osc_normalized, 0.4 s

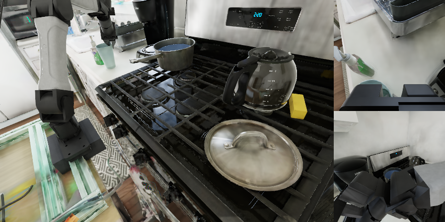R 362 438 111, 24 69 -68, 89 -44 -13, 6. Camera 54 -497 352, 43 66 -62, 78 -62 -12

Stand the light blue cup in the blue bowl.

[0.030, -0.117, 0.258, -0.013, 0.016, -0.089, 1.00]
